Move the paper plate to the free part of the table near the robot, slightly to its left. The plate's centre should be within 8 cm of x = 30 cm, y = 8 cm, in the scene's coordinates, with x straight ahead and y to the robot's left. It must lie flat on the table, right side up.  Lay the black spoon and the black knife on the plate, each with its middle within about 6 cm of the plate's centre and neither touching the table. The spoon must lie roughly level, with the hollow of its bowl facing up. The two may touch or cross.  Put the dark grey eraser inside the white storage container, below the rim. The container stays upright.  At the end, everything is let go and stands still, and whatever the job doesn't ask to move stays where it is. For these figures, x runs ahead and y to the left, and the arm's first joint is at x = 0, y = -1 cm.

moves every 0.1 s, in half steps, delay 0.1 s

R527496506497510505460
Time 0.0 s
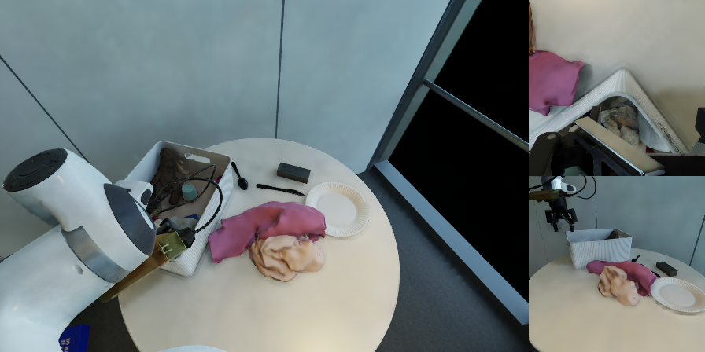C551 R441640304506600506419508442087e519563212

R553492512494518511460
R596490522489530518460
R629488523487538525460
R653490524487542527469
R665494519488542529479
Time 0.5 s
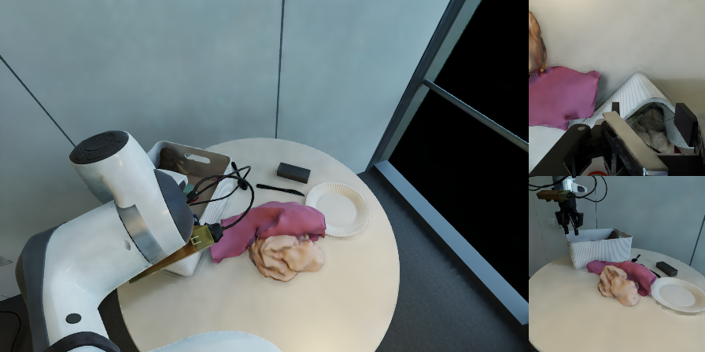C551 R457640310497600499409497458044e522564209

R669502518491540529489
R668508516492538531500
R665514519495538531500
R662518521498536531500
R657520528499536530500
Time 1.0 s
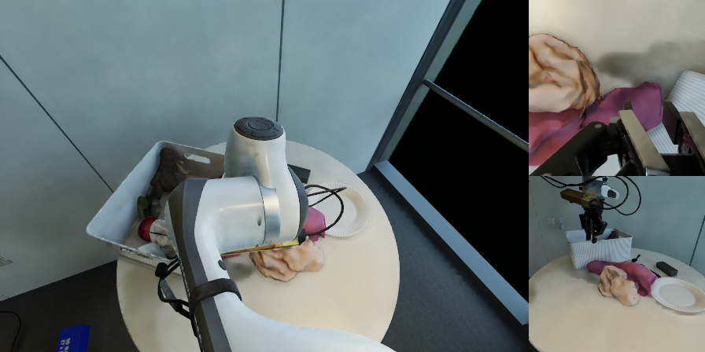C551 R487641316482598496403481482033e529565203

R652522532502536530500
R651524536504536529500
R650526539504536529500
R654530543505536527500
R660534550505536527500
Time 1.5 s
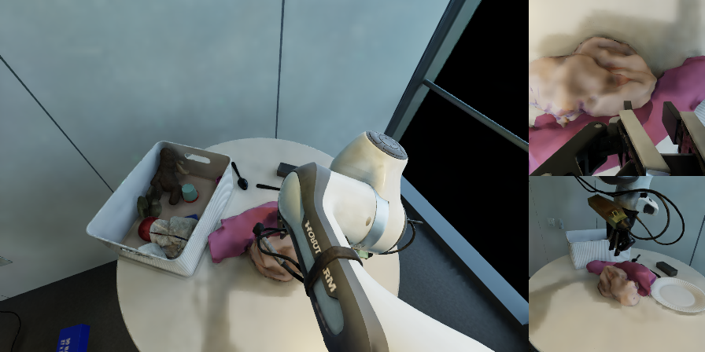C551 R522647321462593503408462508033e532566202

R662538555507536526500
R666538560507538526500
R664540564508538525500
R666542566508536522500
R664546567510536521500
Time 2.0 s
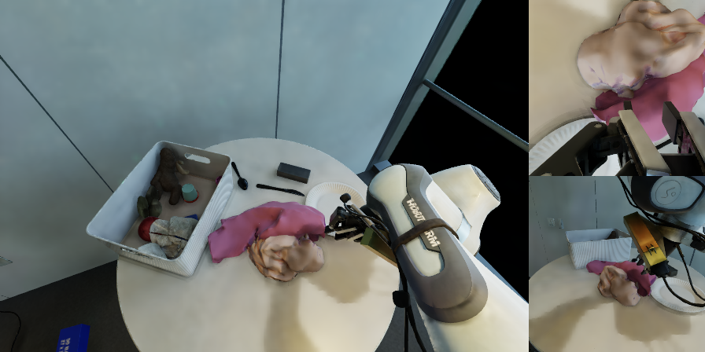C551 R549654327449584517420446527033e534565211

R662550568509536519500
R657556565510536518500
R652562562510534518500
R635564558509530516500
R620566552507528515500
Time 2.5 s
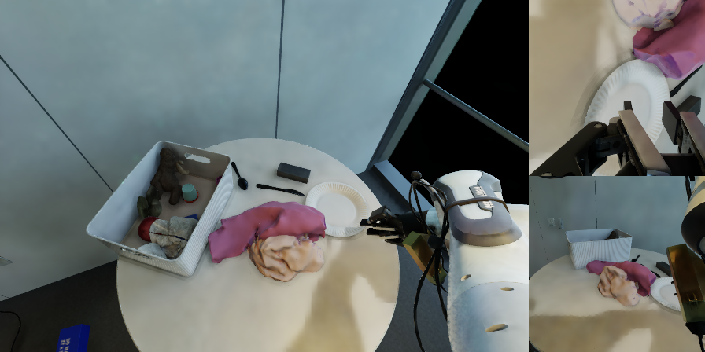C551 R579664337444572541441430541033e534567236

R592558545506522510500
R570548538507516508500
R542526527504508505500
R524506522
R513494515
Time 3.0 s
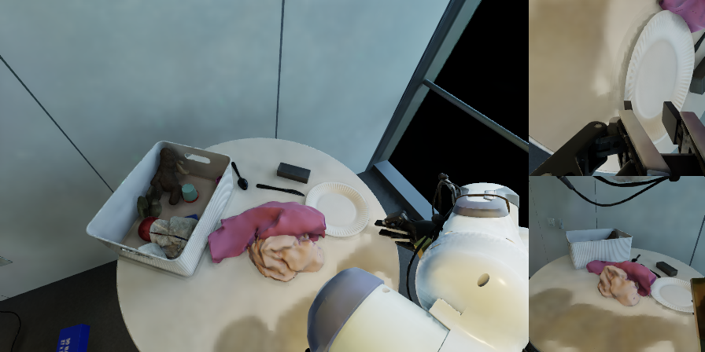C551 R590674342445568549450427547033e535573252

R509488513
R506488510
R505490509
R507492508
R504498505
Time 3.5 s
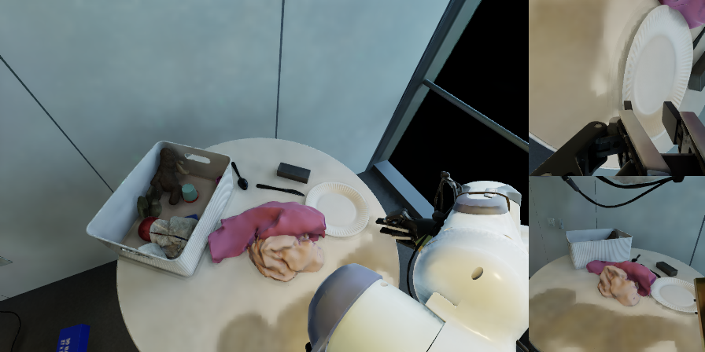C551 R591672343445567550451426545033e536574254

hold
hold
hold
hold
hold
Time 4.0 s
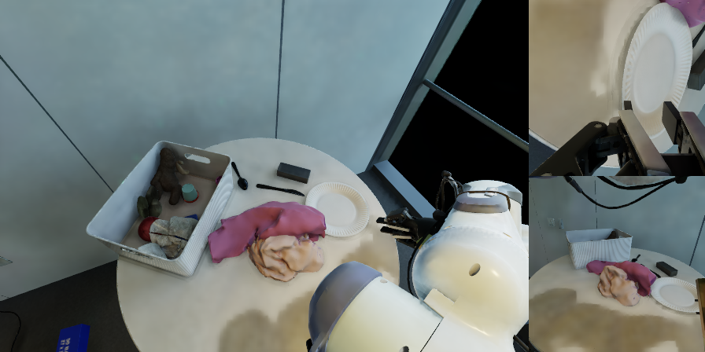C551 R592673344445567550450426545033e536575255

hold
R500514500
R497532500
R496550501
R493564501
R490560504
R488552505
R488538508
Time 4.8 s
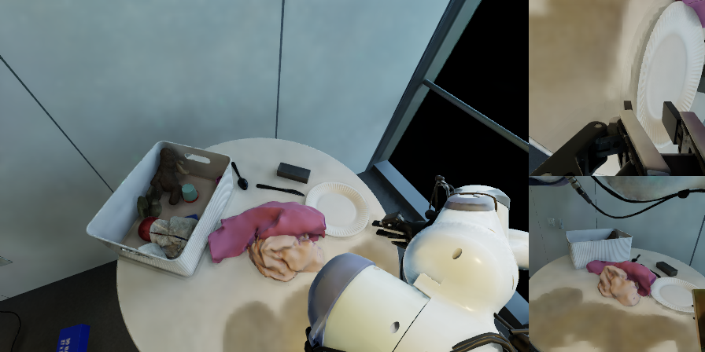C551 R590681345444567549451425545033e537577259

R487528509
R486520512
R485518513
R482516516
R478514517
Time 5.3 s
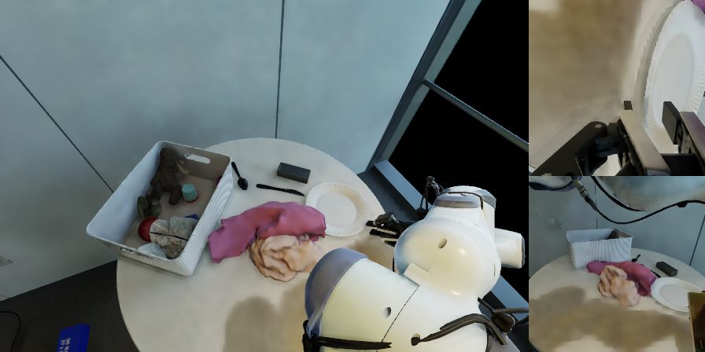C551 R588684347443566549451425544033e537579262

R475514519
R472512522
R470510521499504496500
R470508521497506497500
R476508515497506497500
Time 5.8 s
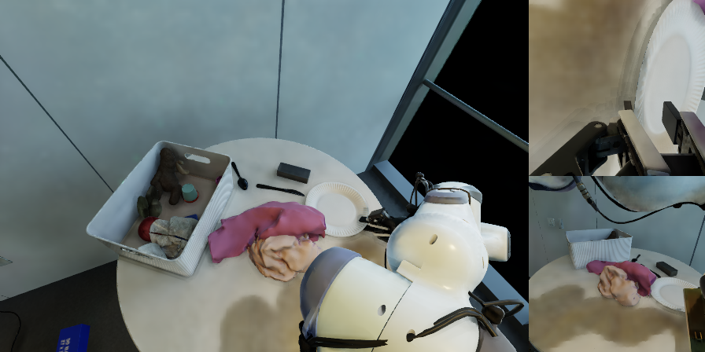C551 R583685352443566549450425543033e535579263

R481506509497506497500
R489506502497508497500
R493506498497508497500
R498506494497508500500
R499508493497506500500
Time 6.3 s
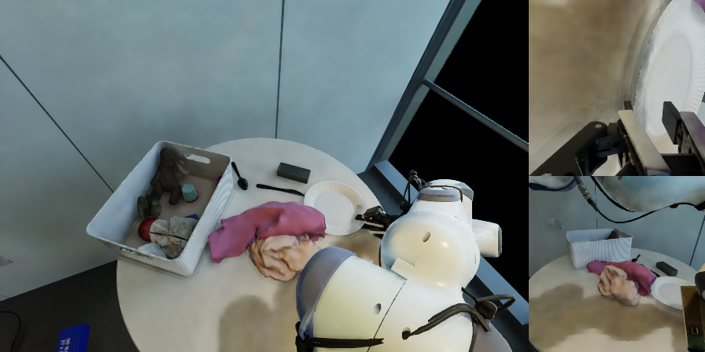C551 R581686354443566549450425543033e535579263

R501510492497506500466
R504512489499506498466
R504512489499506498469
R502510490499506498479
R502508493497504497489
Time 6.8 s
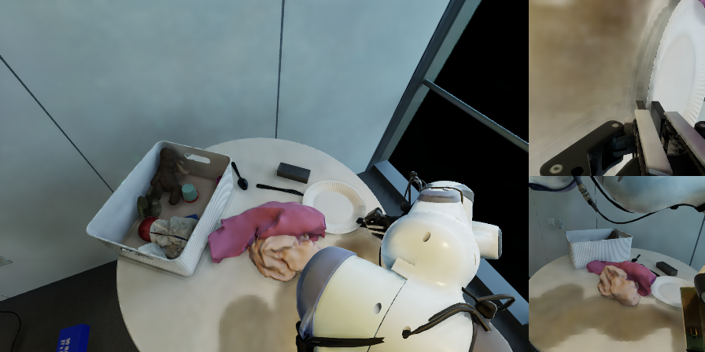C551 R582687353443566549451425543009e535579263

R501508492497504497492
R501508492497504497492
R501508492497504497492
R501508492
R501508492
R500508494
R500506494
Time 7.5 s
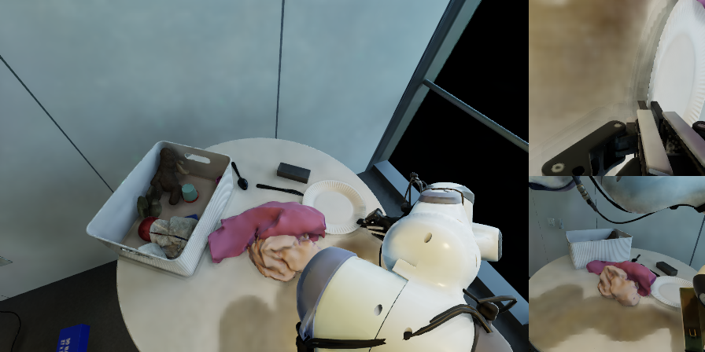C551 R582687353444566550451425544007e535579263

R500506497
R500504497
R502504499
hold
hold
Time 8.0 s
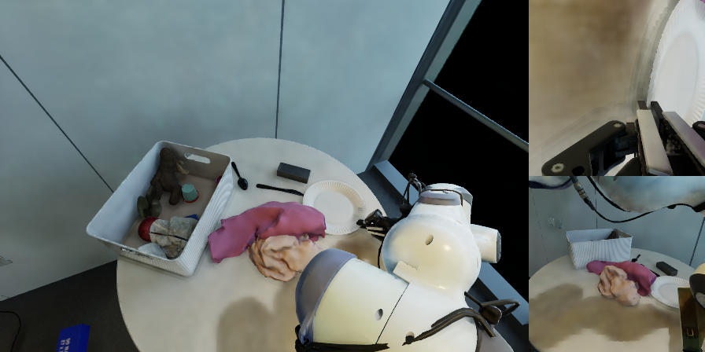C551 R582688352445566551451425545007e534578262

hold
R508500503
R515498508
R524492516
R535488525
R541472528503498503492
R542458530504498507492
R535428525510498515492
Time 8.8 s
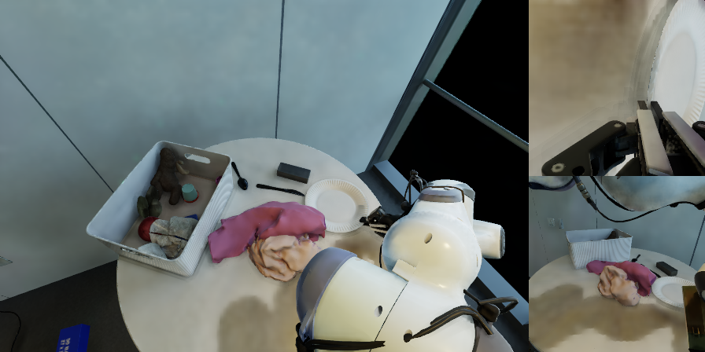C551 R586685355447567551450426545007e535579262

R524398522514496522492
R513368518521496527493
R506344516523496530494
R496326514528498532495
R492310512530498535495
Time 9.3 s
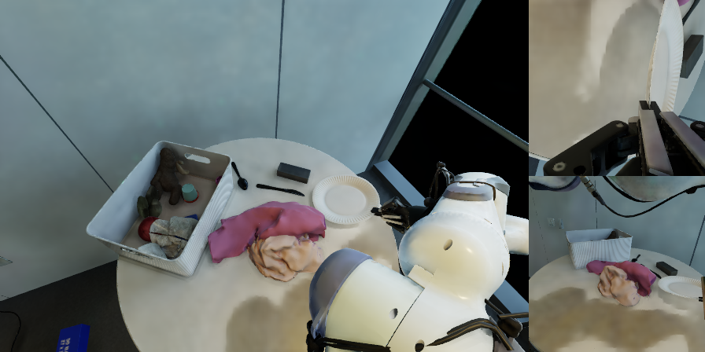C551 R590671356441559555456420540004e538578261

R488306510531498536495
R488306508531496536495
R490328506530496532495
R490350506526496527495
R488392505521496521495
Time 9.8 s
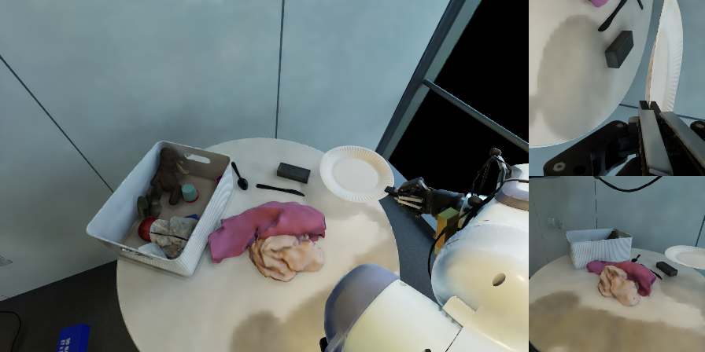C551 R590641357433540563471408527004e541575253

R488424505514494517495
R487446503512494514495
R490454504510494512495
R491456502509496511495
R494456502511496509495
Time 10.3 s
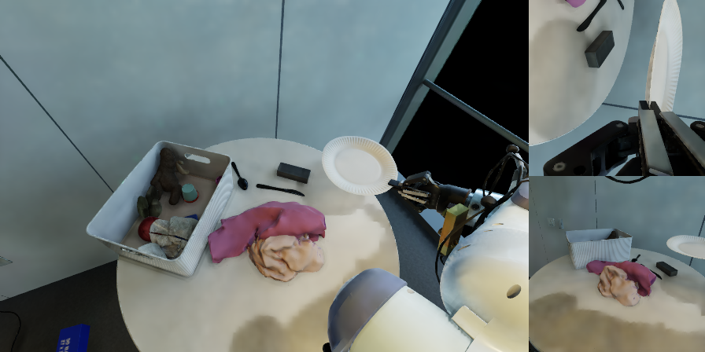C551 R589637358432536564474407525004e541574252

R496462501508496506495
R496474498505496506495
R494486500
R496496501
hold
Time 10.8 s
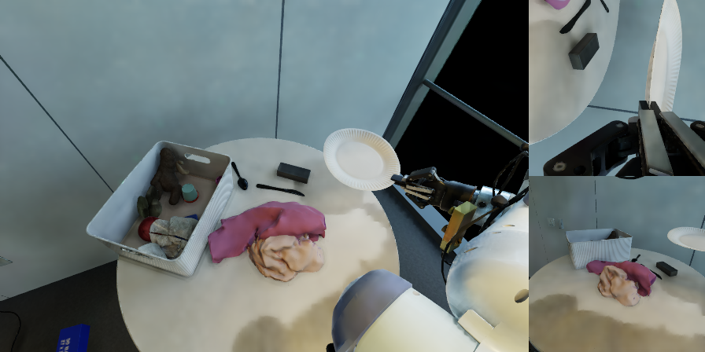C551 R589632358429530564478405520004e542574251

hold
hold
R503504500
R503504500
R503504500
R503504500
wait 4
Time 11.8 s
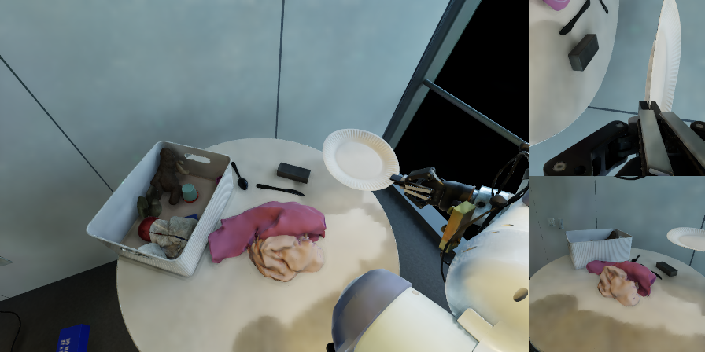C551 R588632358429530564478405521004e542574251

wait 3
R483490486500494497495
R464480471499486496495
R434474446496476493495
R409470423495470491495
R385474404496466490495
R367480390496466490495
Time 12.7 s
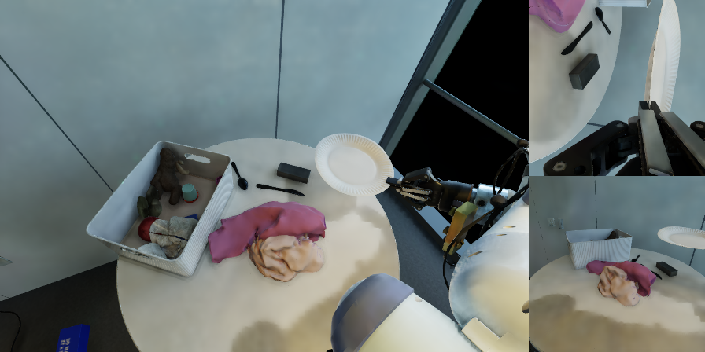C551 R580629351422534553473406521004e540572247

R357494381498466491495
R350504376501466492495
R347514376502466493495
R347522379503468492495
R351530383503470492495
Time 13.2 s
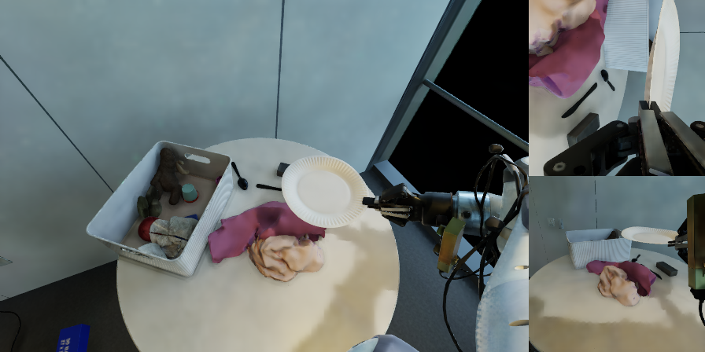C551 R557629332414539533465408518004e535566231

R352536385505472490495
R354542383506470489495
R352546382505470488495
R354552383507470486495
R355556385507470486495
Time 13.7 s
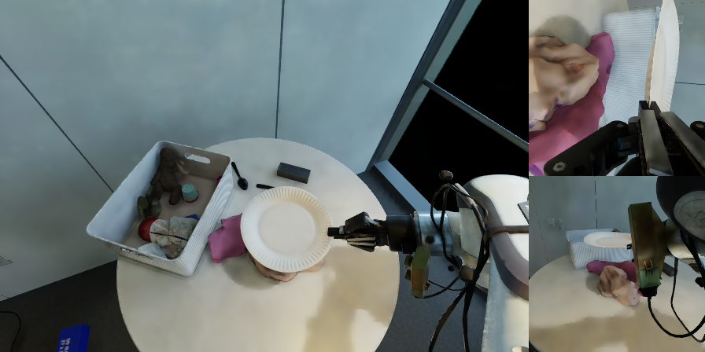C551 R534634313411542516460409512004e530564212

R358562385508468485495
R361568385508468485495
R367574390508468485495
R373578393509468486495
R381584399511466485495
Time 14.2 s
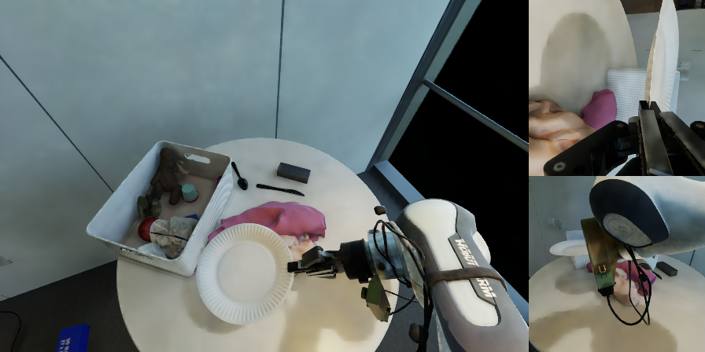C551 R510644296411545498455411504004e527566198

R390590404511466485495
R409594420511470482495
R427598434511474482495
R452600451511480480495
R470602462511484480495
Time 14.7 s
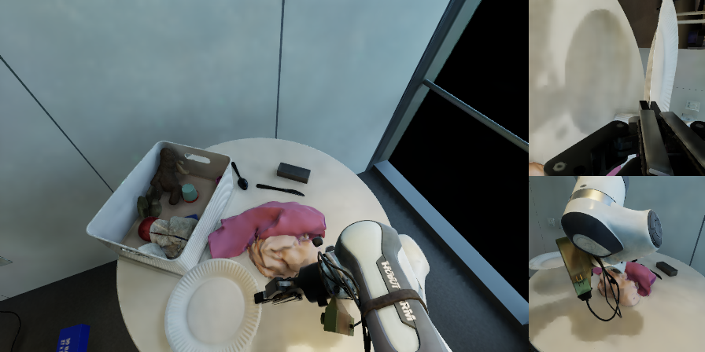C551 R495658284415550485450414495004e526567192

R484604472510488478495
R492606478510490478495
R496604483510492478495
R497600484509492479495
R497586484507492483495
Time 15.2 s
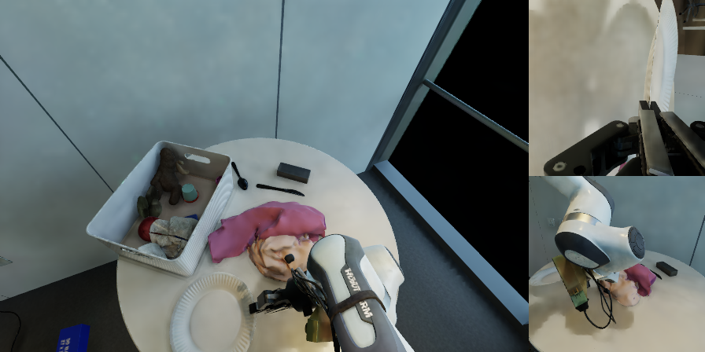C551 R493673283421559486442419491004e526567194

R497572484507490486495
R495556485506492489495
R497548487506492492495
R494540487506492492495
R494538487506492492495
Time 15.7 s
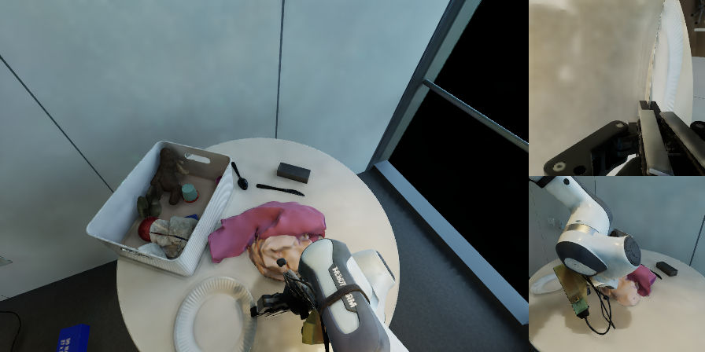C551 R494679283422561485439421491004e526566198

R493534485506492492522
R493532485506492492522
R493532485505492493521
R493528485506492495512
R495520488505494496500
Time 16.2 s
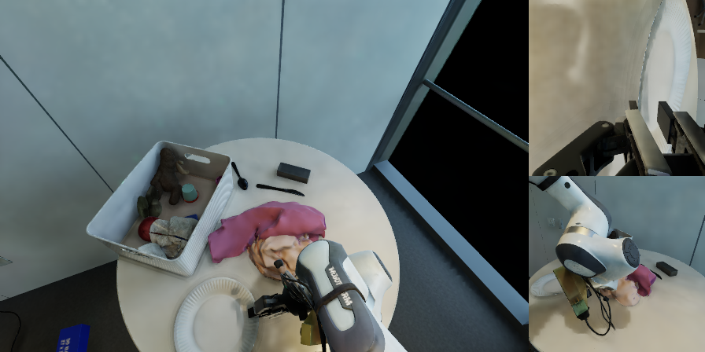C551 R493682282424563484438422489026e526565199

R496510493
R500502497
hold
hold
hold
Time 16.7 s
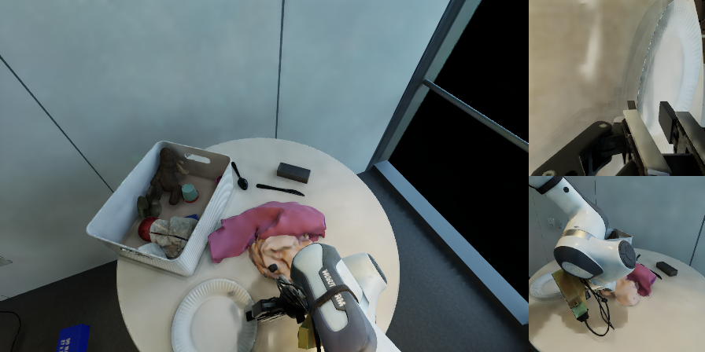C551 R493684281425564484437423487026e526565199

hold
hold
hold
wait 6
R510498499
R520498501
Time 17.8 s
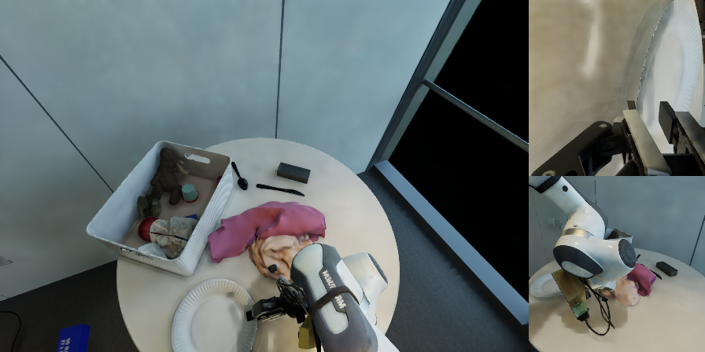C551 R493684281425564484437423486026e526566199

R531484505
R539470508
R540436513500498500500
R537408515500496497500
R535376531503488492500
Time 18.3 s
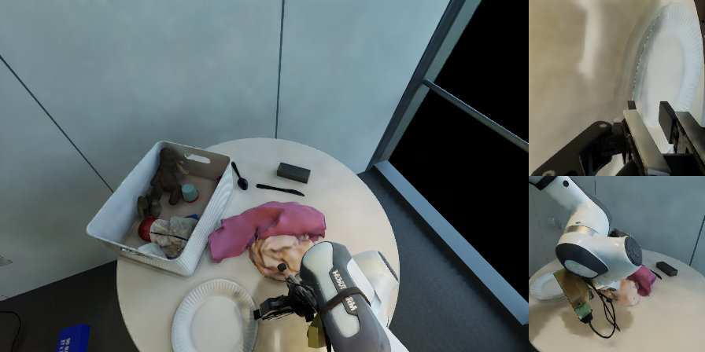C551 R499679282426565484436424486026e526566196

R534356545505482485500
R536354572509476479540
R536360593509472474540
R535386620510466472540
R535410641508464472537
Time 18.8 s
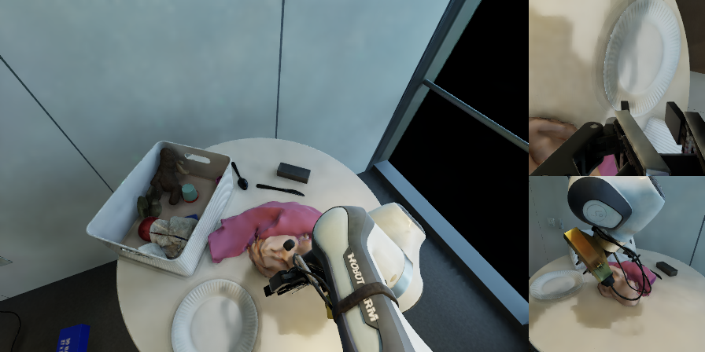C551 R507653294438576483429436471047e526567195

R537442664508462472528
R538468681506462473518
R539492691507460475509
R539508694507458478500
R537522695509458479500
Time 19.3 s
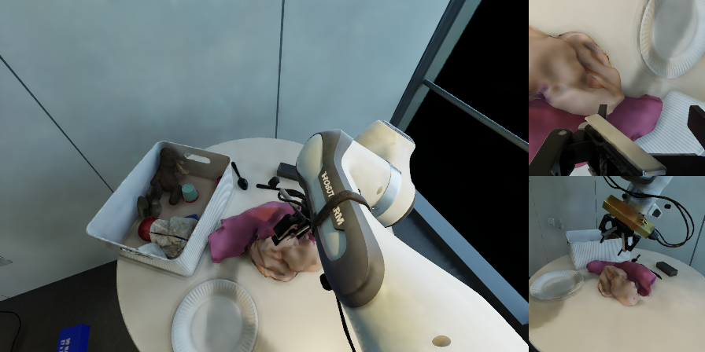C551 R515643324456588483426454452076e525564218

R536528697511458480500
R534538695514460480500
R533544697515460481500
R531554698518460481500
R530560699521460482500
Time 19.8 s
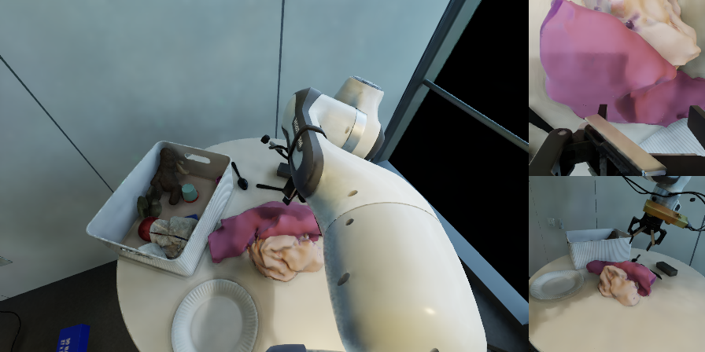C551 R523647356471595486433469433076e522569247

R530572702522458483500
R530580702525456483500
R529588695525456486500
R527592683526458488500
R523592660526460491500
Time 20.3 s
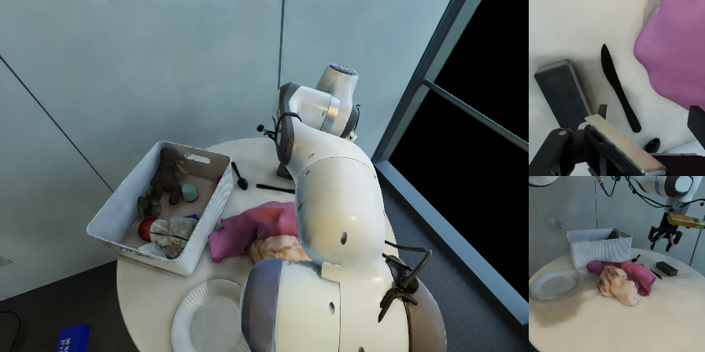C551 R529658388483599498447489416076e521582269

R518588640525460492500
R511576607522466494500
R504566584517470496500
R498548555511478498500
R493532535506484500500
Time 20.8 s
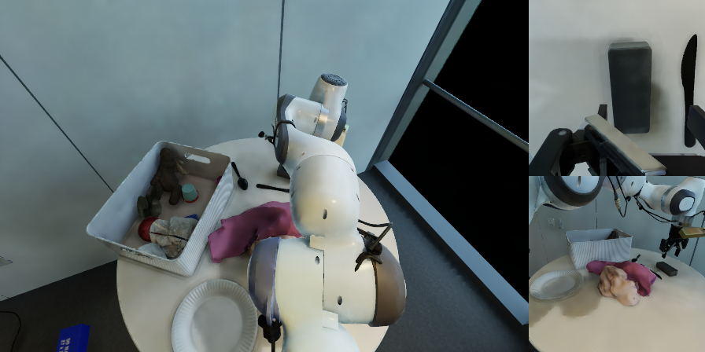C551 R533669405488599509462504408076e521592280

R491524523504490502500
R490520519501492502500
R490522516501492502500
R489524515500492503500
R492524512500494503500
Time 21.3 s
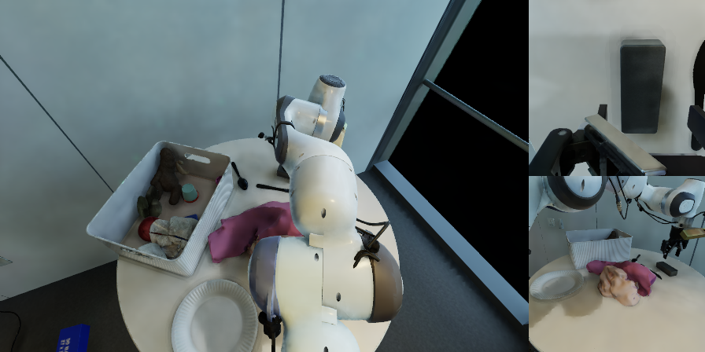C551 R532669407488599510465505406076e522594281

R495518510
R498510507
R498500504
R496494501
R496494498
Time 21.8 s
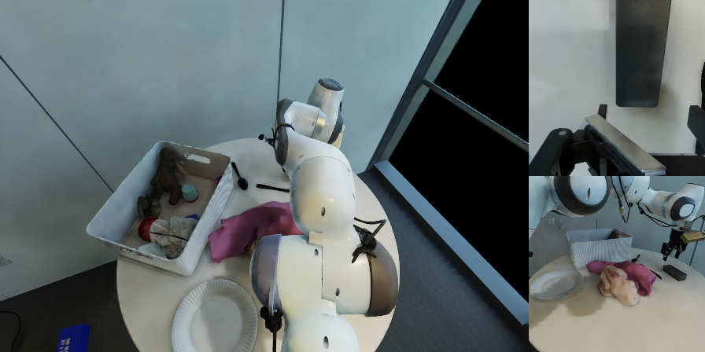C551 R532672409488599509467505406076e522596283

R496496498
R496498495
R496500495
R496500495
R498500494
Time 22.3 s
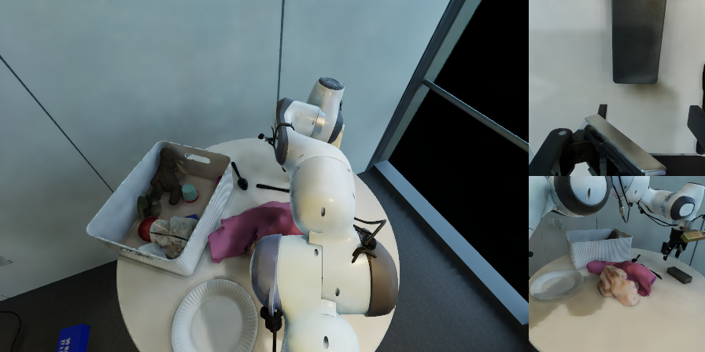C551 R532672409487599510467505406076e522596283

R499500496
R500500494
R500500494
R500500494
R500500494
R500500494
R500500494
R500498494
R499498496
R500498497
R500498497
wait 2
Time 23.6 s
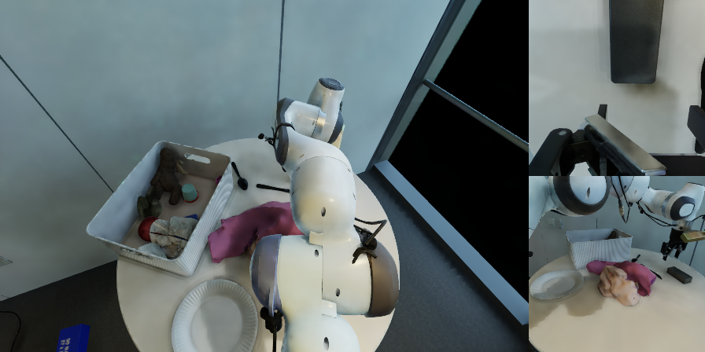C551 R532672408487599510466505406076e522596283

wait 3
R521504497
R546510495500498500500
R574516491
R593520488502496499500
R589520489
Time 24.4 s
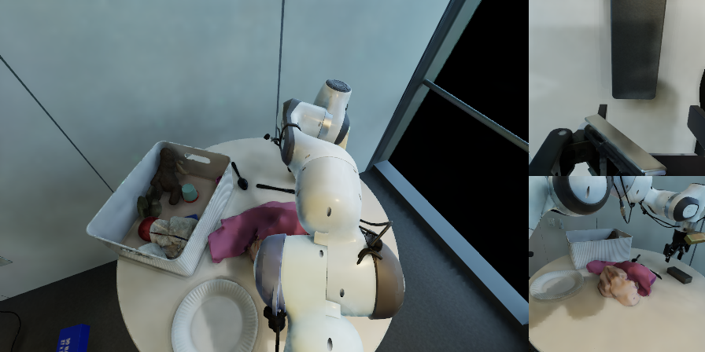C551 R540673406487599509467504406076e524596282

R573518492
R541524501
R517532507
R502552511
R499570514
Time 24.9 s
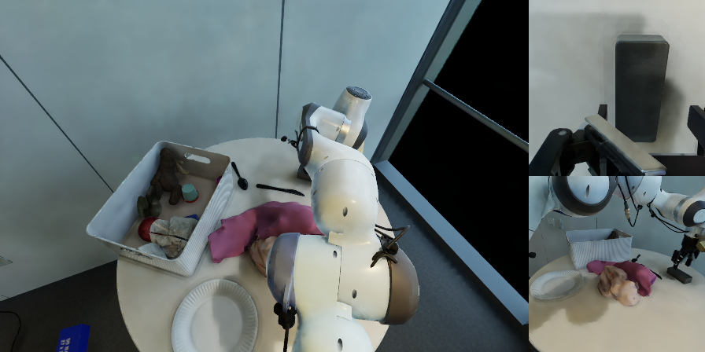C551 R550677404486599508467504406076e528596282

R497570515
R499562517
R499540517
R499522517
R497510518
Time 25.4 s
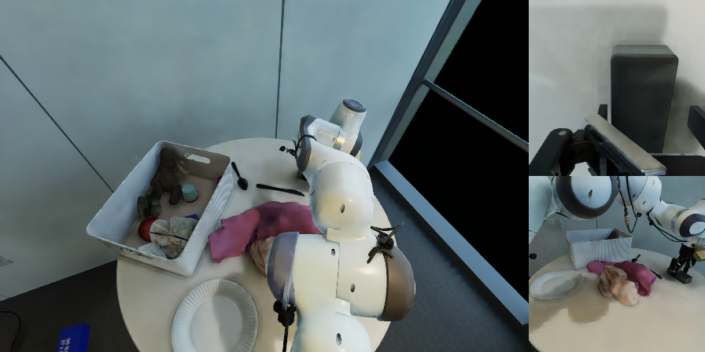C551 R550686403487599508467503406076e528597283

R497506518
R497506518504498499460
R497506518504498499460
R497508515502498499460
R501508513502498499460
